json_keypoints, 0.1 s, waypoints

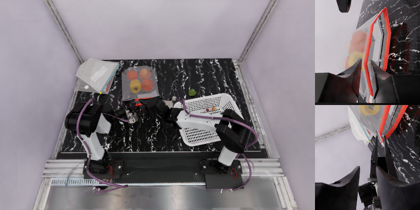R 296 103 171, 76 42 -49, -49 -12 -86, 32. L 350 160 88, 60 -79 -12, -48 -24 -85, 19. Camera -176 13 948, 51 1 -86, 0 -100 -1
{"right": {"points": [203.9, 52.5, 230.1, 308.4, 106.0, 193.8, 282.7, 99.8, 148.6]}, "left": {"points": [278.1, 255.0, 102.6, 341.1, 155.7, 71.4, 359.8, 165.0, 104.6]}}

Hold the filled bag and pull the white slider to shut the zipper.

{"right": {"points": [203.8, 53.3, 230.6, 308.5, 105.8, 193.7, 282.6, 100.0, 148.8]}, "left": {"points": [250.2, 274.6, 113.8, 313.7, 175.0, 85.3, 331.2, 184.1, 119.0]}}
